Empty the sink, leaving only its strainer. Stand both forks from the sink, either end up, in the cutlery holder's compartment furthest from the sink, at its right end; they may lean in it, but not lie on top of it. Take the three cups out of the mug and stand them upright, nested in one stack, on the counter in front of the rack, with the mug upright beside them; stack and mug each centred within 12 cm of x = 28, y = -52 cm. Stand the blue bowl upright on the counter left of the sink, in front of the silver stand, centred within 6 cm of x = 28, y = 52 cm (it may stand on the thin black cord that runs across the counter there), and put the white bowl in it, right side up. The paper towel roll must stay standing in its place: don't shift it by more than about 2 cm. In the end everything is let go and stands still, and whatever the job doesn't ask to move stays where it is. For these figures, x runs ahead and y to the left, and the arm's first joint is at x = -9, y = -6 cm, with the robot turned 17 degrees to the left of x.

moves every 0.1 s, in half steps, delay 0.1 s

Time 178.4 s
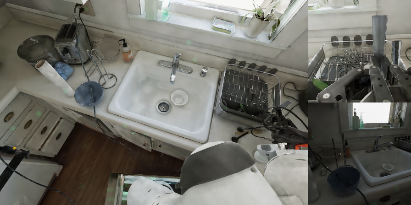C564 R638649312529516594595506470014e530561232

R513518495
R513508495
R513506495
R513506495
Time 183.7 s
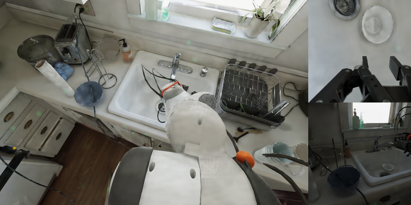C564 R547695341503591542542461582041e512561242

R445674506473470479500
R458654515476474482500
R487598546483480486500
R512548572488486492500
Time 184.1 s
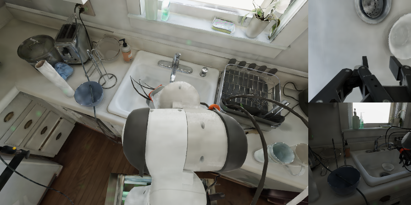C564 R538718342508595531528468591041e512569263

R530524590493494496500
R536522595
R528540569494498503500
R524560542493498502500
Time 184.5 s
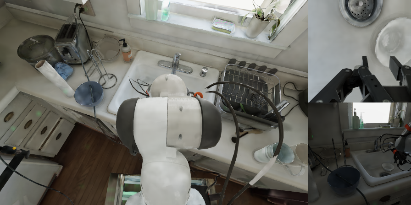C564 R540721356510595531524468592041e507576273

R514558514493498502500
R507548498492498503500
R505530491494498503500
R504516490494498503500
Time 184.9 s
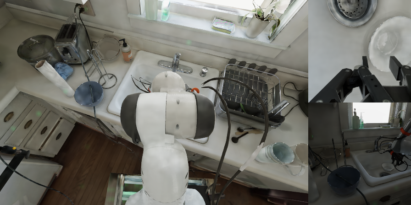C564 R542727361511595529524469592041e507581279

R501512487
R501510487494498503500
R502512486494498503500
R501510487
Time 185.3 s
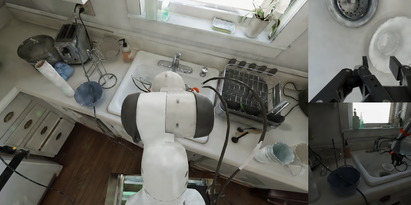C564 R542727361510595529524470592041e507581279

R503506491
R503502494
hold
hold
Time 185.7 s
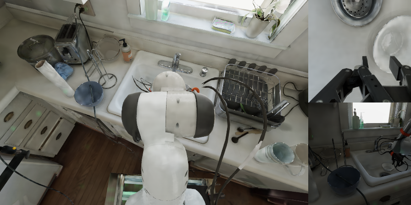C564 R543729359509596527524471593041e508582280

hold
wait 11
R499516507
R500536511
R503568523
